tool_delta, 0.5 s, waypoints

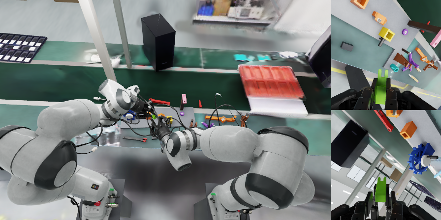R -40 910 510, -41 29 87, -67 54 -50, 34. L -51 919 536, 61 79 3, 67 -53 52, 18. Camera 1185, 2 85 53, 100 -2 0

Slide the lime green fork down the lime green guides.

R499500499500500500466 L501499500500500500482
